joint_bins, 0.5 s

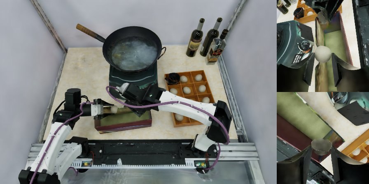R joints 65 91 83 -55 15 7, 189 0 168, 39 29 -87, 77 -62 14, 41. L joints -7 43 33 -33 66 60, 172 138 187, 17 -95 -27, -95 -8 -31, 40. Camera -154 -25 959, 48 3 -88, 0 -100 -4

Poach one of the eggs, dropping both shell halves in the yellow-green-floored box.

128 127 127 128 127 128 88 128 128 127 128 128 128 85
